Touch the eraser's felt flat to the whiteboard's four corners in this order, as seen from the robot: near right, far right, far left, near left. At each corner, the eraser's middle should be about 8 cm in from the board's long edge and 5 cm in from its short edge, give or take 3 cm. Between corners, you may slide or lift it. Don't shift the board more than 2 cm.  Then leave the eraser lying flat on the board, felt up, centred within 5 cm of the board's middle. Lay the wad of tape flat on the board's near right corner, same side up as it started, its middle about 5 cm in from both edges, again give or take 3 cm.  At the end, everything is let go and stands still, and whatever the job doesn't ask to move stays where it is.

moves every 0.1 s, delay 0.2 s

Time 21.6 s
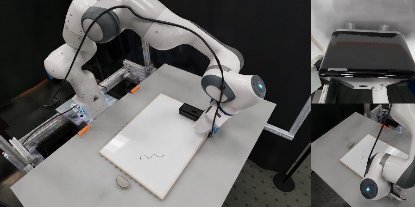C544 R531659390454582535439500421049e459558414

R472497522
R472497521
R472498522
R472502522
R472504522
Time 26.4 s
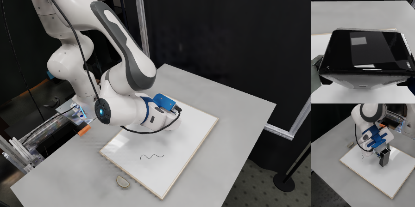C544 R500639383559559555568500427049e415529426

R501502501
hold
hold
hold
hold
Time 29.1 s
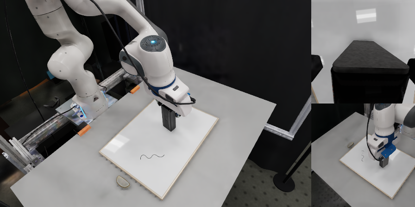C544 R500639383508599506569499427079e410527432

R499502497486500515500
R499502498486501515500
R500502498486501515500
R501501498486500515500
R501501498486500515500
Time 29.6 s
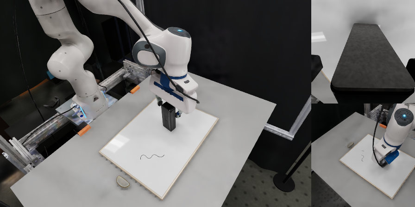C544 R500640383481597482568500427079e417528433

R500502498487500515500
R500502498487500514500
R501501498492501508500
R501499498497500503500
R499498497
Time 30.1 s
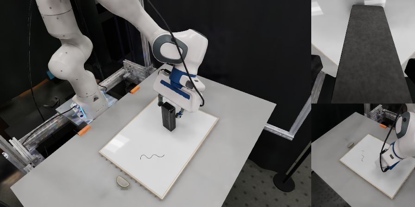C544 R500642383459583462568500427079e426530433

R498499498
hold
hold
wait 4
R500500499500500500481
R499500498500500500481
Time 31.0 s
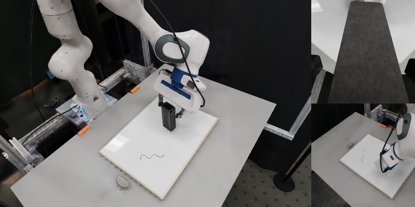C544 R500641382458582461569500427079e427531433

R500500499500500500460
R500500500500500500460
R500500500500500499460
R500500500500500500460
R500500500500500500460
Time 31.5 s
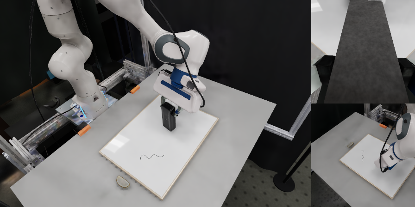C544 R500641382458582460569500427049e427531433

R496496496505500494490
R493492492511500488490
R487492489515500484490
R487497491514500485490
R490503494513500486490
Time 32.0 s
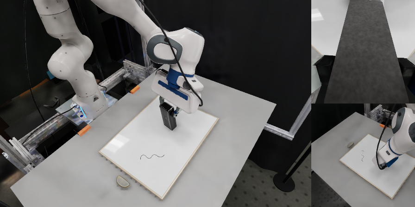C544 R498639379468589469569500427049e421529433

R491502492514500486490
R490502492514500485490
R491504493514500484490
R492507494514500484490
R492507493514500485490
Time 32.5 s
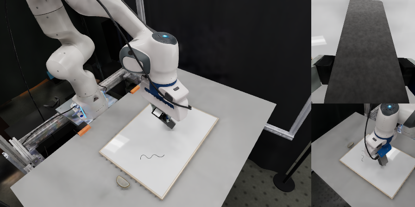C544 R492639375492599493568500427049e410527432

R493508493514500485490
R494509495514500484490
R496511495514499484490
R496512494513499485490
R498512495514500485490
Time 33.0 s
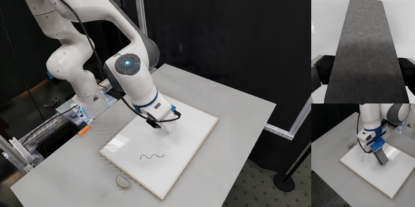C544 R488643372519596518568500427049e408527430

R498512494514500485490
R499513495514500484490
R499515495513500484490
R500516496513500484490
R500516496512500486490
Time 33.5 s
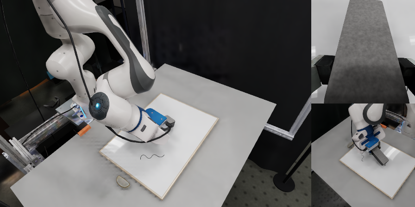C544 R486650370543581541569500427049e416530424

R501510497508500491490
R502508498506500493490
R503506500506500493490
R501509498506501493490
R500507497504501495490
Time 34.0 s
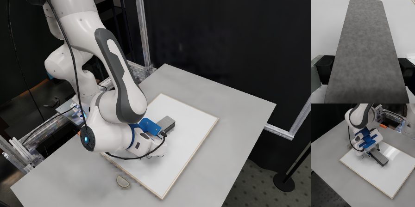C544 R486656369556563553569500427049e427534417

R503504499
R502505500
R501507499
R501506499
R502502498500500500532
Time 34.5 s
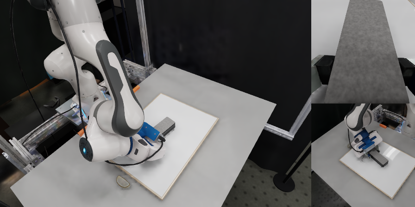C544 R486659369560557556568500427049e431537413

R501501499500500500532
R501500499500500500527
R500501499500500500507
hold
hold
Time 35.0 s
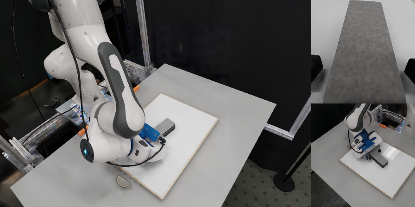C544 R486660369560557556568500427079e432538413

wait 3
R495490493497500503500
R489479487494499506500
R484474481490498510500
R482479480489498513500
R481489478488498514500
R482490476487498513500
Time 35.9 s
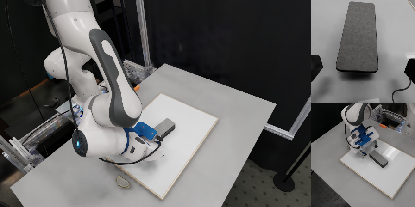C544 R481653362553568551570499428079e425534416

R480491473487498513500
R481493473488498513500
R482496473488498513500
R481498473487499513500
R481499473487499513500
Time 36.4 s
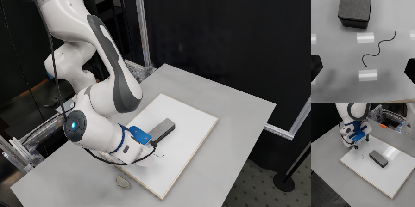C544 R472649348532588534573499431079e420531419

R482500473487498512500
R489500484492499507500
R491502486493499507500
R490502484492499507500
R489503482492499508500
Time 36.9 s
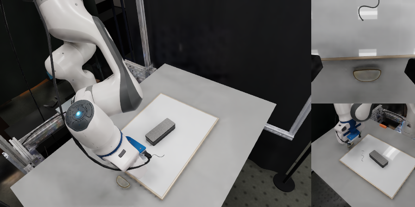C544 R463649336514598516575500434079e420532419

R494502490496499504500
R496503492496500503500
R496504493496500503500
R495506494496500503500
R497504495497500502500
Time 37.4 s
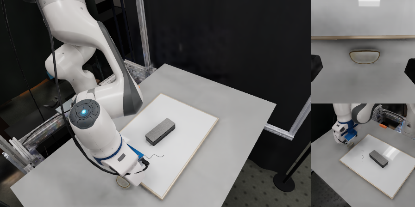C544 R460650329505600506576500435079e423533418

R497503495497500502500
R496503495498500503500
R497504494498500503500
R498502495
R500501498
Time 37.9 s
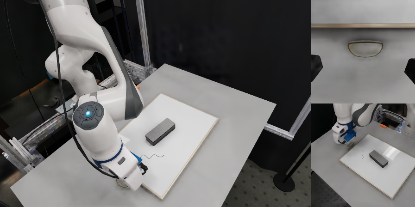C544 R458653326501600502576500435079e425534417

hold
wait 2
R501509500
R501519500499499500500
R501527499
R501526499
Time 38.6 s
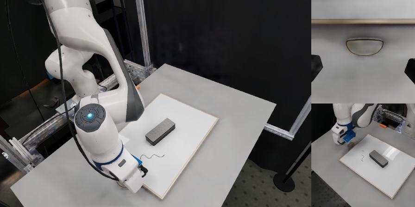C544 R457655326500600501576501435079e427535416

R501513499
R501509499
R501509499
R500509500500500499461
R501504499500500499461
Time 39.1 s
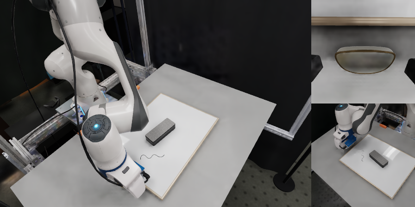C544 R458664326500600500577500436079e433539412

R502498500500500499475
R501499500500500500488
R500500501500500500488
R500500500500500500488
R500487500
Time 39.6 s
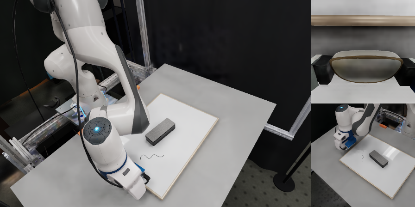C544 R458666325500600500577500436053e434539412

R500475500
R499478501
R498493502
R499505501
R501503499
hold
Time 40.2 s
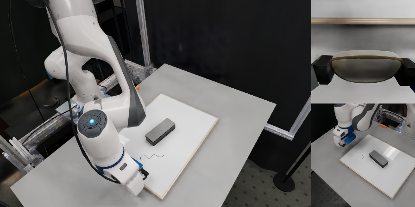C544 R457659326500600500577500436053e430536414

hold
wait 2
R497497512
R494493523
R491492532
R490495531
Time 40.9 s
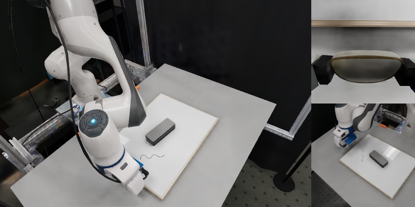C544 R457659328500600500577500436053e428536415

R490499530
R491500530
R491500531
R490501530
R495500517
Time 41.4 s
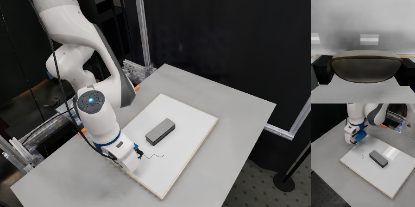C544 R452658344500600501577500436053e414530422

R496501514
R495503514
R494504520
R496501512
R498502507
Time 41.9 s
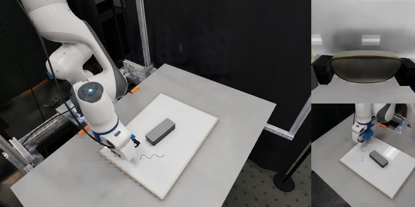C544 R449659354500600501577500436053e405528425

R499504506
R498505508
R498505506
R499502503
R500503501
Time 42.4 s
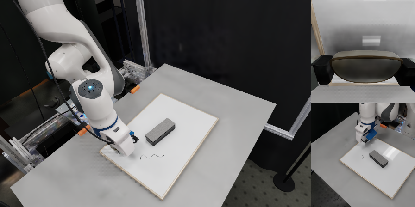C544 R447661359500600500577500436053e402527426

R500504500
R500506500
R501506500
R501503500500500500528
R501501500500500500528
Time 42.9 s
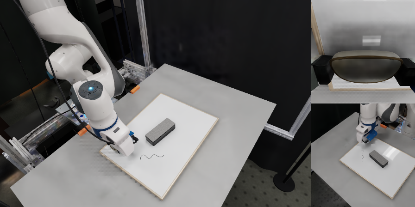C544 R447662359500600500577500436053e404528425

R500500499500500500519
hold
hold
hold
hold
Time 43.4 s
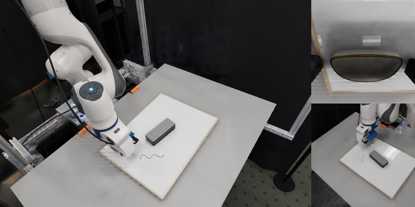C544 R447663359500600500577500436079e403528426

R500488500
R500477500
R499460500
R498453501
R499456501
R499463501
R498482500
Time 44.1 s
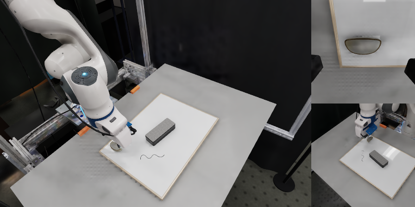C544 R448647359501600501577500436079e388527432

R499495500
R499502500
hold
hold
hold
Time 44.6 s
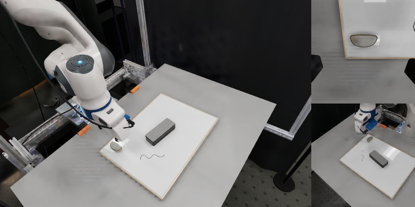C544 R447640359500600501577500436079e382528437

hold
hold
hold
hold
hold
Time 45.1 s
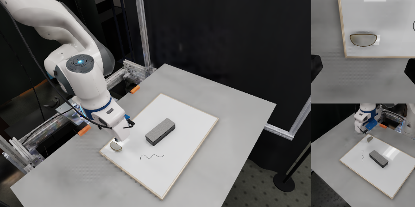C544 R447640359500600500577500436079e382528437

hold
hold
hold
hold
hold
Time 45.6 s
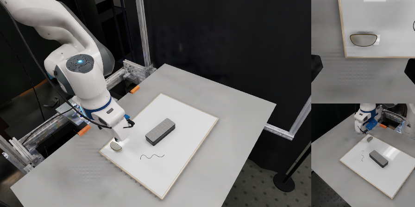C544 R447640359500600500577500436079e381528437

done
